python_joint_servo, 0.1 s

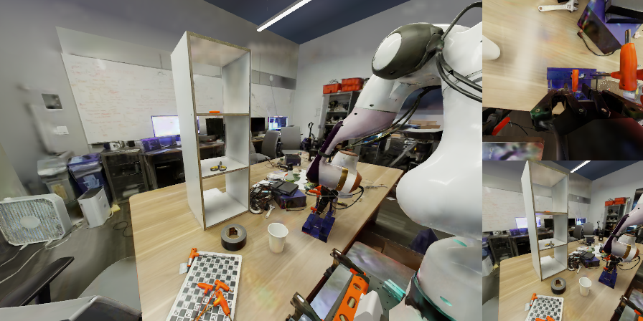R joints -52 25 17 -146 25 186 101, 396 -306 124, 26 -9 -96, 24 -96 16, 37. Camera 74 430 602, 78 -56 -28, -58 -81 -1
arm.servo_j([-0.910, 0.444, 0.289, -2.542, 0.440, 3.243, 1.759])
arm.gripper.move(0.037)

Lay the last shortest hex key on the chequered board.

arm.servo_j([-0.927, 0.457, 0.306, -2.535, 0.444, 3.250, 1.761])
arm.gripper.move(0.038)
